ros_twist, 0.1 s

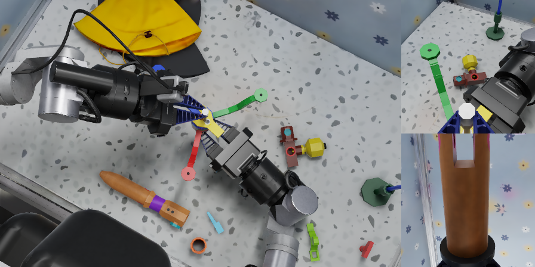R 401 18 172, 26 96 0, -96 26 0, 22. L 391 6 330, 36 -79 -50, -91 -42 1, 13. Camera 191 -101 1317, 16 9 -98, 48 -87 0

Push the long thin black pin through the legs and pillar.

right_twist: {linear: {x: 0.000, y: 0.000, z: 0.000}, angular: {x: 0.00, y: 0.00, z: 0.00}}
right_gripper: {position: 0.000}
left_twist: {linear: {x: 0.010, y: -0.017, z: -0.011}, angular: {x: 0.00, y: 0.00, z: 0.00}}
left_gripper: {position: 0.000}
